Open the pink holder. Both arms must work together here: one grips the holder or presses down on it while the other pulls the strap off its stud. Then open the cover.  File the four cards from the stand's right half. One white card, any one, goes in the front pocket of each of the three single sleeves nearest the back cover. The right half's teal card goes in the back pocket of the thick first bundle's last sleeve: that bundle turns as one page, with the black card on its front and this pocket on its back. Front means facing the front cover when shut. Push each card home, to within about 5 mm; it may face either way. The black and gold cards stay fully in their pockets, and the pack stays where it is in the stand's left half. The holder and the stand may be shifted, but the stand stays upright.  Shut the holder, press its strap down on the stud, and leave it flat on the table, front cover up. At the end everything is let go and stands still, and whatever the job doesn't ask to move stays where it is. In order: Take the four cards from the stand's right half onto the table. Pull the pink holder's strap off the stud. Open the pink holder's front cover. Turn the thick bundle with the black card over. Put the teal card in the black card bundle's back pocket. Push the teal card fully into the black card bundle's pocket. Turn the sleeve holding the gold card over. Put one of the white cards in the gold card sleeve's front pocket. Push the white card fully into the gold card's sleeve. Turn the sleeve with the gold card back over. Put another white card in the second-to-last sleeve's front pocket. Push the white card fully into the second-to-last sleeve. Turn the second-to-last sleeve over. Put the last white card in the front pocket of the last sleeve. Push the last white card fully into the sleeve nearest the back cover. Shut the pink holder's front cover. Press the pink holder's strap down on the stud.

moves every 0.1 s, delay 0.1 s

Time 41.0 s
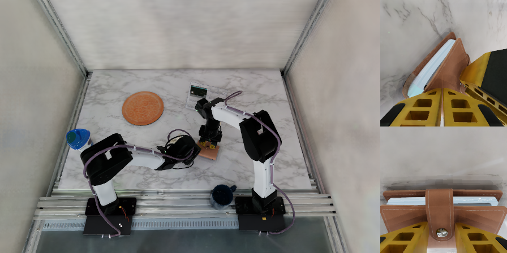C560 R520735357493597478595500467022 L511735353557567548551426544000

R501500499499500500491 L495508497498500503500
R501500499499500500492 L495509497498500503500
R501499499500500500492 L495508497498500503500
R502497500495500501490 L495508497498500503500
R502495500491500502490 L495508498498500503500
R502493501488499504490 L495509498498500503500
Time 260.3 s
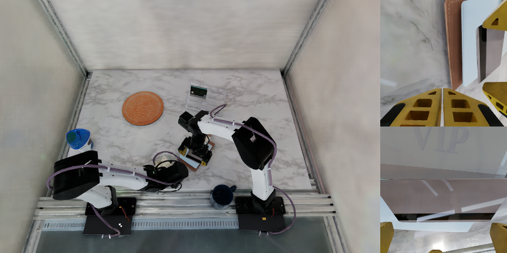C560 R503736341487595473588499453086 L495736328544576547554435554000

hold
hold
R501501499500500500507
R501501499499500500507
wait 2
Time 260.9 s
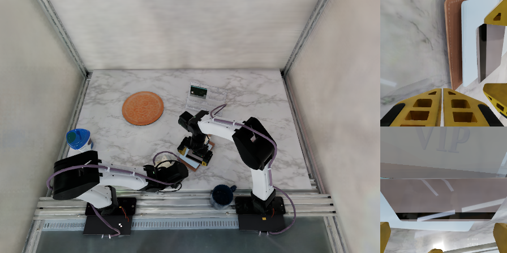C560 R503736341486595473588499453092 L495736328544576547554435554000

R501501499
hold
R501495499
R501490499
R502484501501500498500
R503478502503500497500
R507477508509500493500
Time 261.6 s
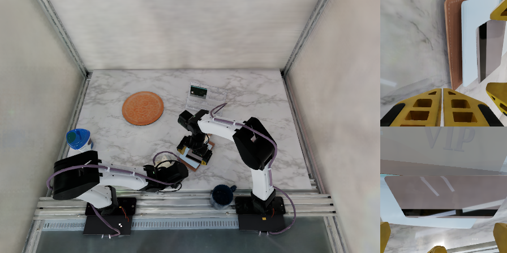C560 R502734342486596474588501453092 L495736328544576547554435554000

R511479513514500489500
R515482518518500486500
R515484519521501484500
R513489513515501486500
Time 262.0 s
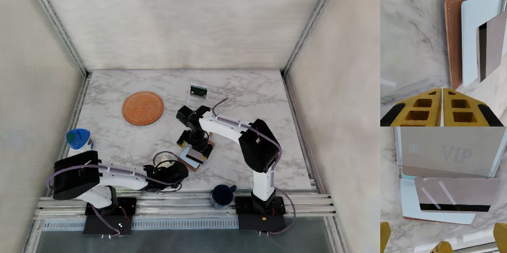C560 R503728347491599488589503454092 L495736328544576547554435554000

R511493508509502490500
R509496503504502493500
R508498500502502495500
R506498499501502496500
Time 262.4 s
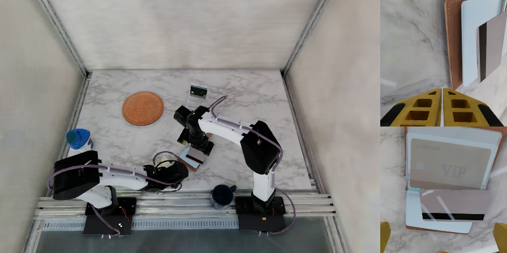C560 R505726350497600498589501455092 L495736328544576547554435554000

R505498498501502496500
R504498498500501497500
R502498498
R500498499
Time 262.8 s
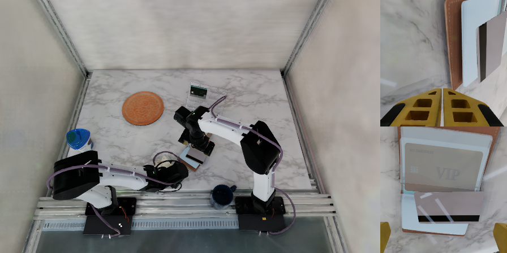C560 R506726350501600499588499453092 L495736328544576547554435554000

hold
hold
hold
hold
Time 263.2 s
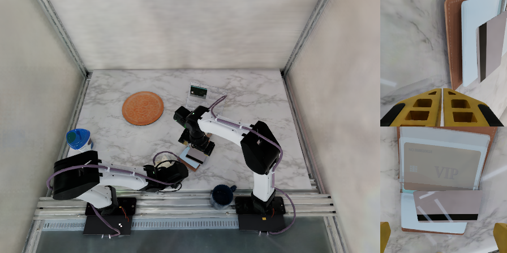C560 R506725350501600499588498453092 L495736328544576547554435554000

L493498500500504501508
L486495500500508501500
R497505492 L479493500500511500500
R495511485 L478488501500513499500
R494516479 L488489499500511498500
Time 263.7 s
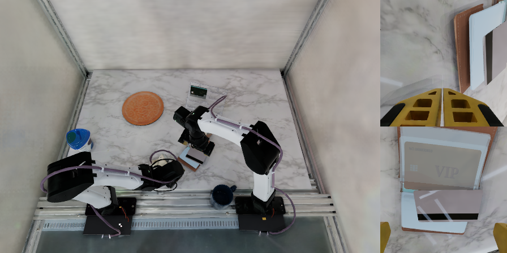C560 R506725349501600499589498454092 L490736329545577545558436551000

R496519479 L496493497500509499500
R496518485 L500497495499506500500
R496517492502502502500 L500498497499504499500
R496516495502502502500 L500497498
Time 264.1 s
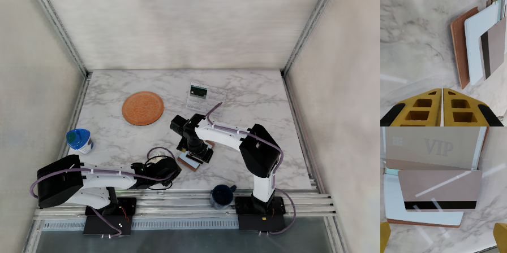C560 R505729342503600498589496455092 L488735328549577541561436547000

R497516497502502502500 L500496499
R497514498 L500495500
R498515500 L501495501
R499516500 L500498501
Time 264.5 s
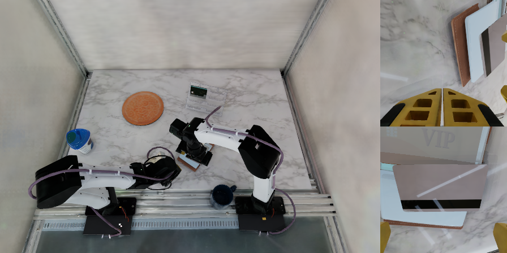C560 R504731341502600499589498454092 L488734328550577540562436546000

R500518500
R501517500
R501514500
R501512500
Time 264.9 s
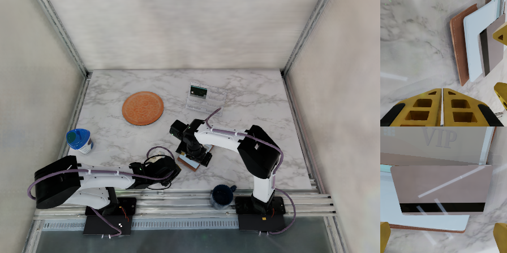C560 R504733341501600499588499453092 L488734328550577540561436546000

R501512500
R502512500
R502512499
R502510499
